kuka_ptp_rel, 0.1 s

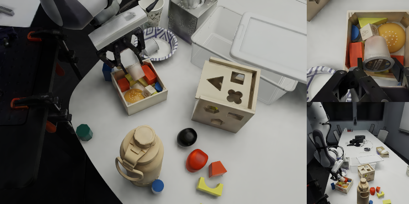R joints 16 31 -10 -141 -126 163 19, 402 27 95, 34 -26 -90, -88 -44 -20, 50. Camera 432 -387 663, 4 45 -89, 100 -7 1

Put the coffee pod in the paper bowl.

PTP_REL {A1 -2.00, A2 -0.23, A3 1.83, A4 1.19, A5 -1.69, A6 1.57, A7 5.16}
GRIP(10.3)
